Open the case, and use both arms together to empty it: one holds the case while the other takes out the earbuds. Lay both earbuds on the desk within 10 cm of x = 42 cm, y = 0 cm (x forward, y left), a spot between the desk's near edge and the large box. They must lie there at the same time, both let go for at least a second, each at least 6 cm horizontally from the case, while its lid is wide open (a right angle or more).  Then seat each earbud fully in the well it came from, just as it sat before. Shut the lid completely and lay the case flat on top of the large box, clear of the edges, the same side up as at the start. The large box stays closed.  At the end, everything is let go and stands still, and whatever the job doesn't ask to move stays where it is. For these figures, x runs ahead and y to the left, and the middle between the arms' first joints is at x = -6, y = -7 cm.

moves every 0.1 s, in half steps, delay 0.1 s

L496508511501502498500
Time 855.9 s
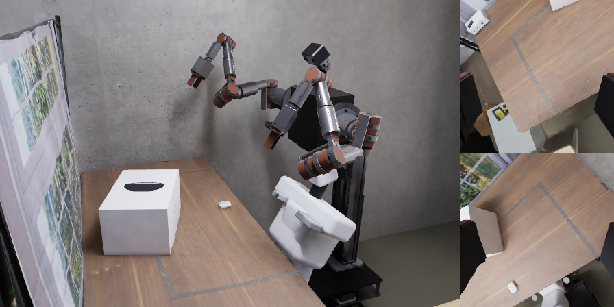C520 R451603795446582483525536590072e501603762 L534619592448583480521535591072e582615556

L491520524501506496500
L482538544500510494500e503494499
L476552559502514490500e499492504
L473566575502516488500
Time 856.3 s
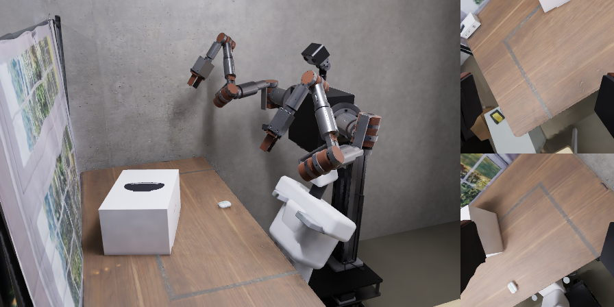C520 R451603795446582483525536590072e501603762 L531625598449585483527534590072e581616557

L467578592501520485500
L463586597502522484500
L462586599504522482500
L464588600502522482500
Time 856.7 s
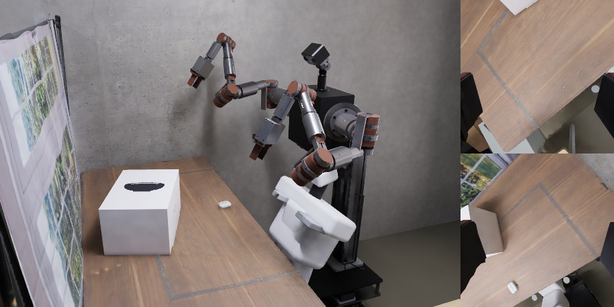C520 R451603795446582483525536590072e501603762 L524640617455589491542530586072e572620563

L466586600502522484500
L466584598503522486500
L466588598504522484500
L466588598502522484500
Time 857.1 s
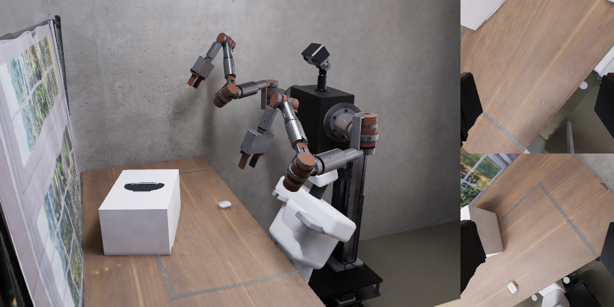C520 R451603795446582483525536590072e501603762 L516657637464593500558523578072e562628575

L468588601502522484500
L468584599502522484500
L468586599502522484500
L468586599501522485500
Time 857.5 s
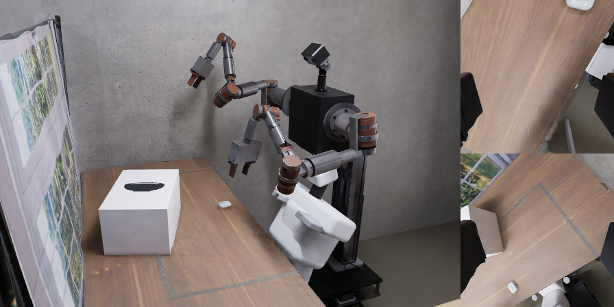C520 R451603795446582483525536590072e501603762 L508674658475597506572515567072e553635589

L468586599501520485500
L472584596504520484500
L472580594504520484500
L476576577500516487500
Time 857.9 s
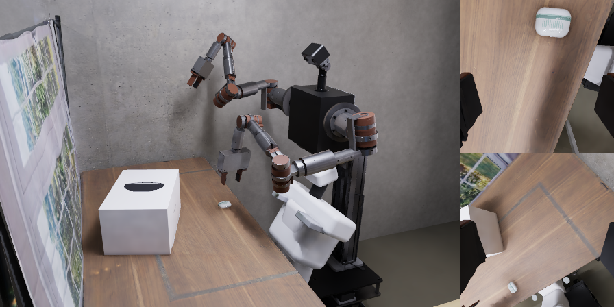C520 R451603795446582483525536590072e501603762 L500692678486598511583506555072e548641605

L482574562501514492500
L493568536500508494500
L501560515
L502542505
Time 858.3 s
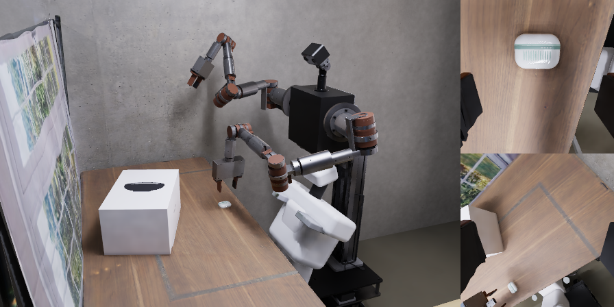C520 R451603795446582483525536590072e501603762 L497706688493599512588500548072e546645617

L501530498
L502516501
L502506501
L501504503
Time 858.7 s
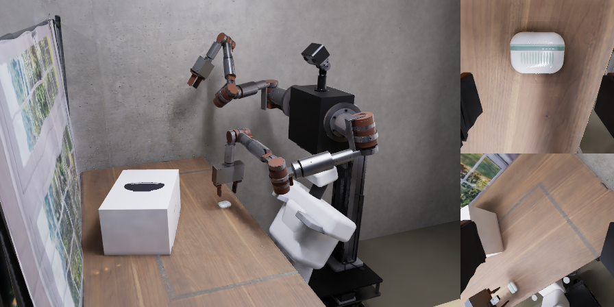C520 R451603795446582483525536590072e501603762 L497710688493599512588500548072e546648618

L501504503
L503504503
L502504505
L501502503
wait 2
L501510504
L501520509
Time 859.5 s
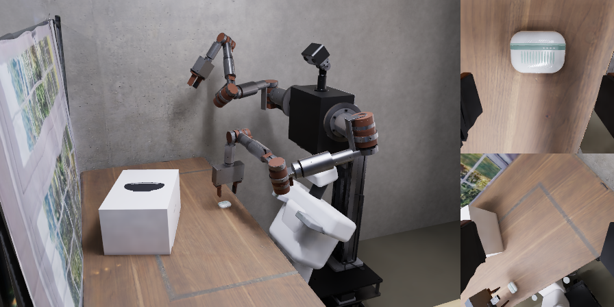C520 R451603795446582483525536590072e501603762 L497711688493599512588500548072e547649618

L499538508
L497552508
L499550504
L499544502
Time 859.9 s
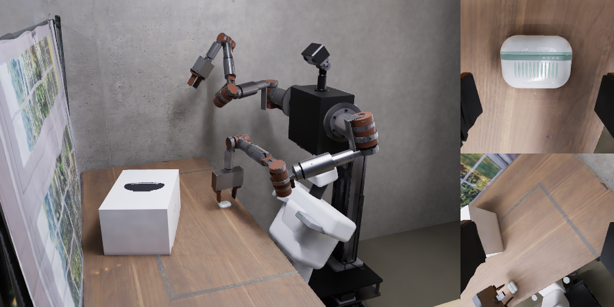C520 R451603795446582483525536590072e501603762 L496719690493599512588500548072e548652620

L499538502
L502530501
L502524501
L502516501
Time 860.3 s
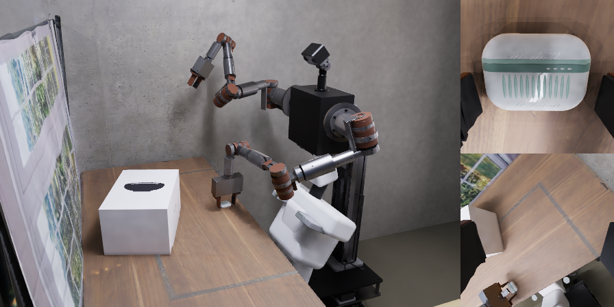C520 R451603795446582483525536590072e501603762 L496727690494599512588500548072e549656621

L500508500
hold
hold
hold
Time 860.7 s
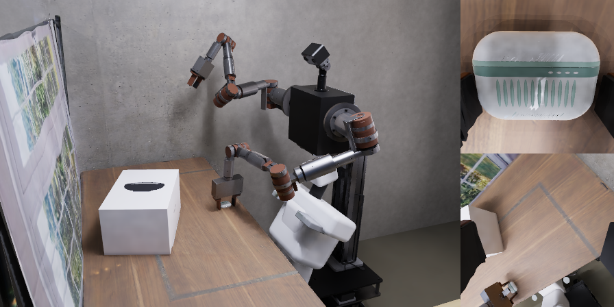C520 R451603795446582483525536590072e501603762 L496728690494599512588500548072e549656621

L500500500500502500492
L502500501500502500492
L500500500500500500484
L500500500500500500484
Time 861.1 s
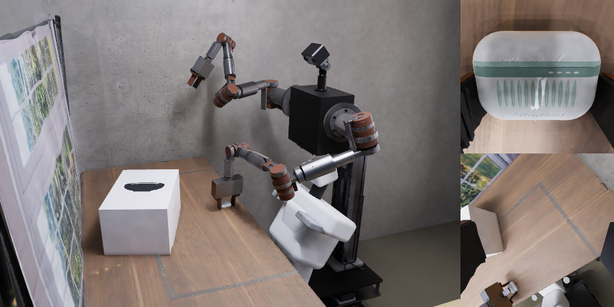C520 R451603795446582483525536590072e501603762 L496728690494599512588500548064e549656621

L500500500500500500484
L500500500500500500492
L500500500500500500492
L500500500502500501492
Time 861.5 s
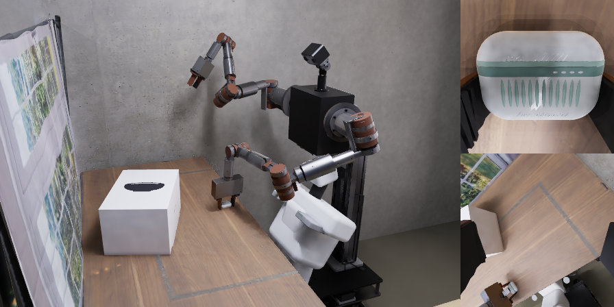C520 R451603795446582483525536590072e501603762 L496728690494599512588500548061e549656621

hold
hold
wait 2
L499486497
L499472496
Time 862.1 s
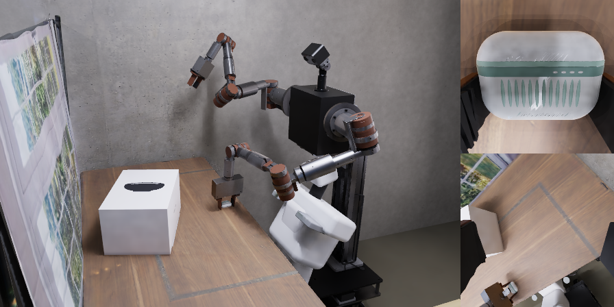C520 R451603795446582483525536590072e501603762 L496728690494599512588500547061e549656621

L499452485501504503490
L499438472505508504490
L500444441513514505490
L505450417517518506490
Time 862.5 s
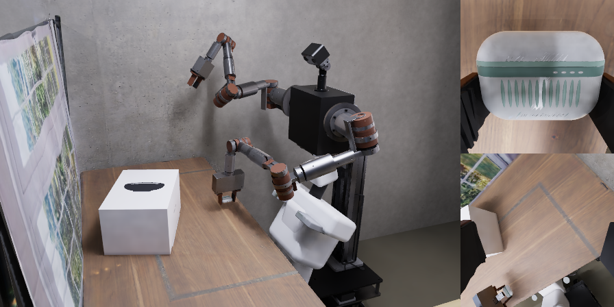C520 R451603795446582483525536590072e501603762 L497719685493598516590500543061e550653613

L506450408517518506490
L502448405517520506490
L502452413515518505490
L503458422513514505490
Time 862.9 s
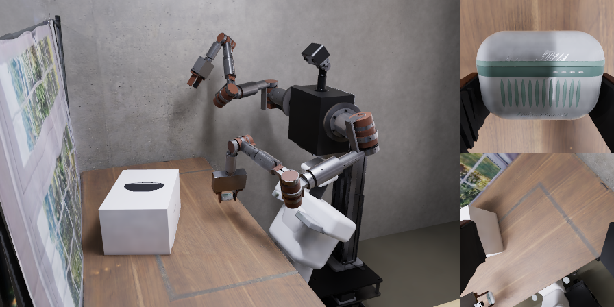C520 R451603795446582483525536590072e501603762 L497707666492595529596500528061e557652592

L503468439511512504490
L503472452509510503490
L499482468506504502490
L497488478504502501490
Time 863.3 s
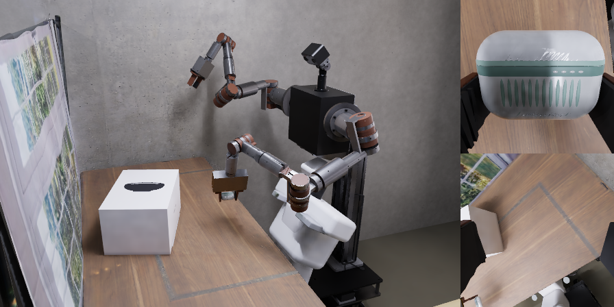C520 R451603795446582483525536590072e501603762 L498701655492593537598501519061e562650582

L498494489
L499498497
hold
hold
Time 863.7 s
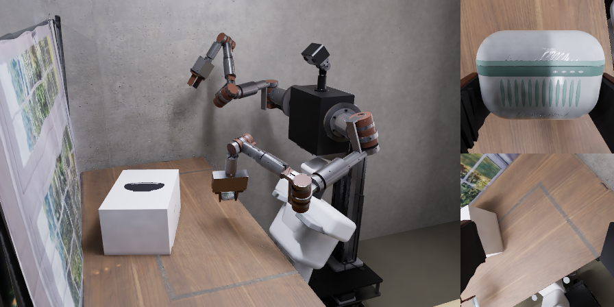C520 R451603795446582483525536590072e501603762 L498700652492592538598501518061e564650580

R498500499e500502500
R491500497505496504500e498508499
R479502493510492508500e496520499
R468504488513488511500e494528500
R459504483517484512500e491538501
R454506475521482514500e491546501
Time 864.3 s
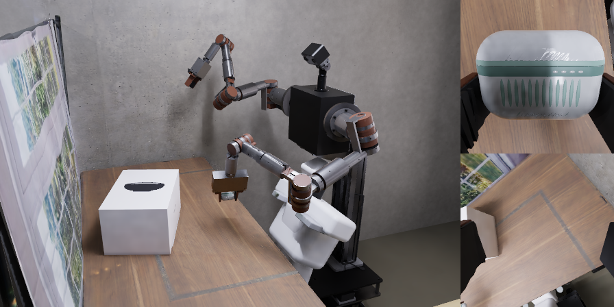C520 R445603793441580485517530594072e501608762 L498700652492592538598501518061e564650580

R448510466524478517500e491556501
R444512456527474520500e493564502
R443516445527470520500e495568502
R444524431529464521500e496574505
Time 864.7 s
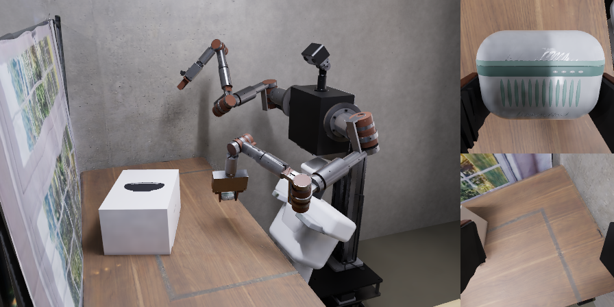C520 R434604785433573487496513599072e499619762 L498700652492592538598501518061e564650580

R446532419528462523500e497582509
R455540407524460522500e500584511
R462550393525454520500e505586515
R475562382523452519500e508588518
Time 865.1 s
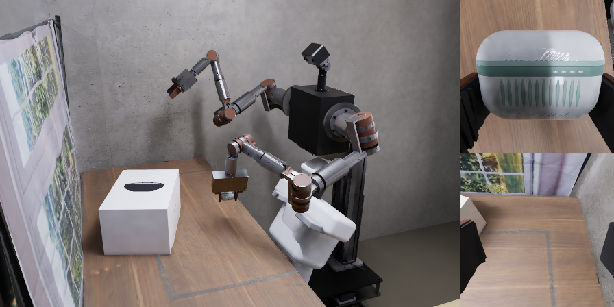C520 R423610766425563479466491593072e499636764 L498700652492592538598501518061e564650580

R488574374519450518500e513592522
R505584370516446514500e516590525
R523594366513446511500e522588527
R541604368510446508500e527590531
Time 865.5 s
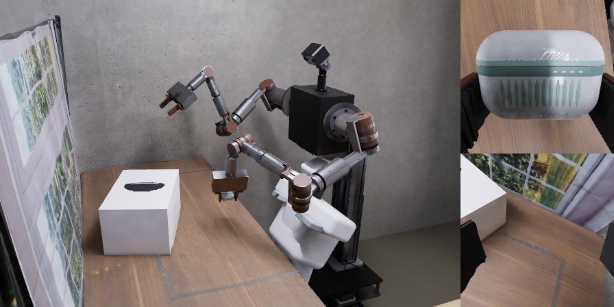C520 R422625738430557458435473571072e502655769 L498700652492592538598501518061e564650580

R561610373505446504500e530588534
R577612381499446502500e536584536
R592612393496448499500e540582538
R604608406494452494500e541574540
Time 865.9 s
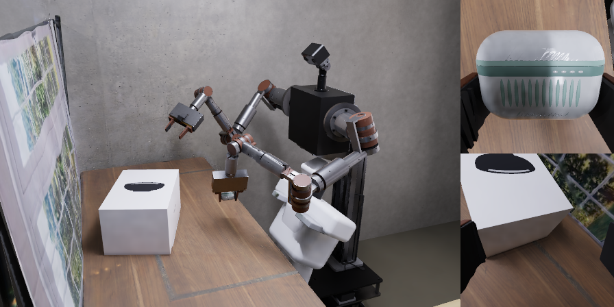C520 R436647711450555433414468539072e509673776 L498700652492592538598501518061e564650580

R610600421491456490500e541568540
R614594431488458487500e544564542
R616586444486462484500e545558540
R612572460485468482500e543552539
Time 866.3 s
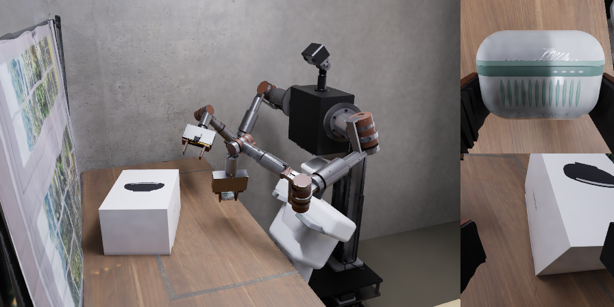C520 R460666694479551416403477510072e517687784 L498700652492592538598501518061e564650580

R609564469485472482500e543546539
R598554476485476482500e540540536
R586542485487480483500e536532530
R576534491489482483500e532528529
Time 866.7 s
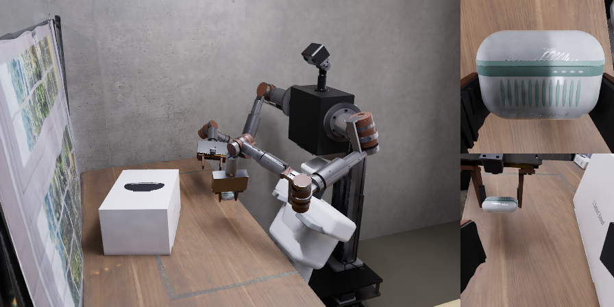C520 R482678687503541409401489492072e526696792 L498700652492592538598501518061e564650580

R562526495491486484500e527522525
R548520498492490487500e522518521
R535514498493494491500e518514515
R520510499496498494500e512508509
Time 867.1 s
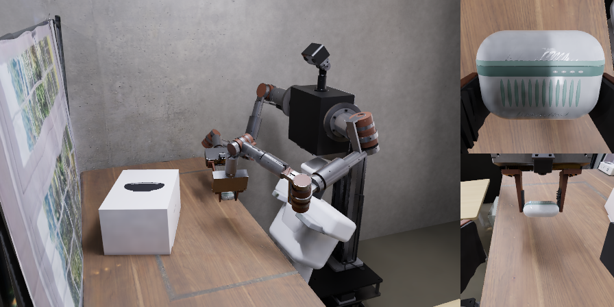C520 R494682686515534407401499483072e531701796 L498700652492592538598501518061e564650580

R508504501e503502503
hold
hold
hold
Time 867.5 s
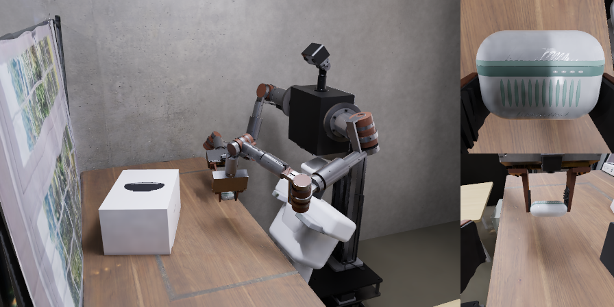C520 R496683686517532407402500482072e532701797 L498700652492592538598501518061e564650580

hold
R500502489
R497504478502500501500
R495516460506498502500
R498524442506498502500
R500526434506500502500e479478475
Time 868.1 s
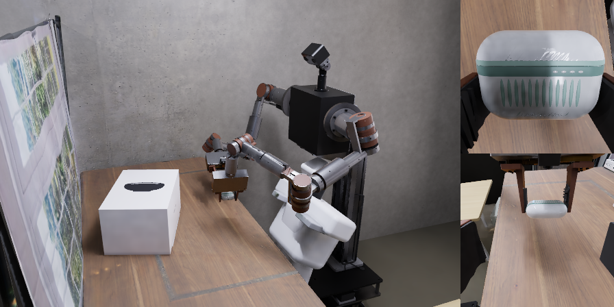C520 R496686679517535408402500482072e531699794 L498700652492592538598501518061e564650580

R501528432506500502500e474476478
R505522444
R506516455
R507510469
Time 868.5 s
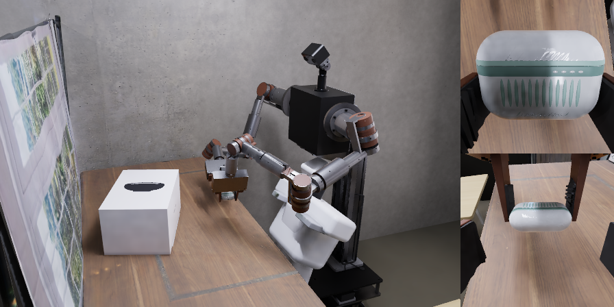C520 R496692667516538409402500482072e528695789 L498700652492592538598501518061e564650580

R504506482e482494504
R503502492e480496510
hold
hold
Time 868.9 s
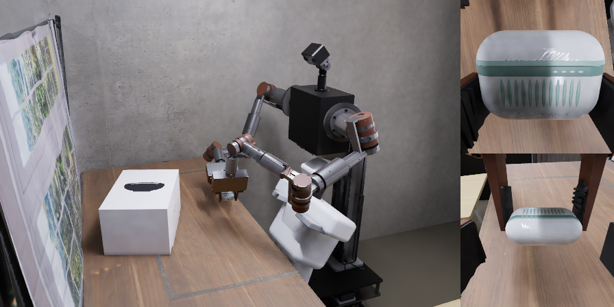C520 R497693663517538409402499482072e527694788 L498700652492592538598501518061e564650580

hold
R498504493
R496510488498498499500
R502510484
R505508481e485492499
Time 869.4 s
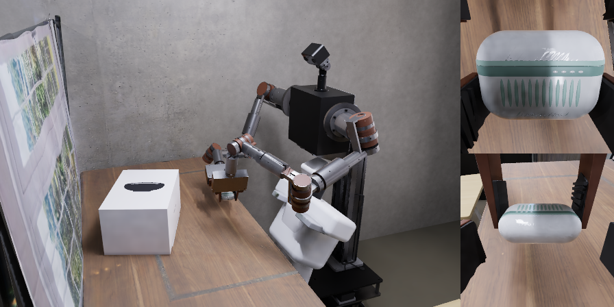C520 R496695661517538409402499481072e526693788 L498700652492592538598501518062e564650580

R506504483e482492504
R505504487
R503502492
hold
